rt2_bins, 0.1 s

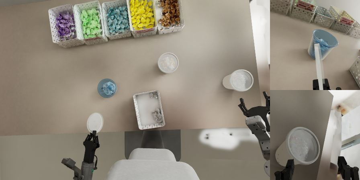R 273 -396 189, 89 1 -47, 33 -71 62, 72. L 106 283 111, 97 -10 -21, 0 -89 45, 7. Camera 296 -3 860, 2 11 -99, 0 -99 -11

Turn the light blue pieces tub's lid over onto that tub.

0 128 128 128 128 128 128 0 131 127 132 143 127 122 255
